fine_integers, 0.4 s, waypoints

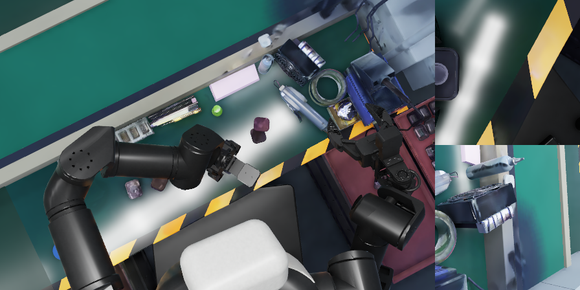R 377 -337 208, 78 22 -58, 27 -96 0, 92. L 275 -29 12, -16 -19 -97, -77 64 0, 63. Camera 263 4 1422, 5 -1 -100, -11 -99 0
37744,-33727,20804,-26692,-3655,-13669,9240,27546,-2923,1161,12402,-26392,1506,6262

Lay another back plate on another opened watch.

37744,-33727,20804,-26692,-3655,-13669,9240,27962,-3282,3865,12391,-26405,1505,6345
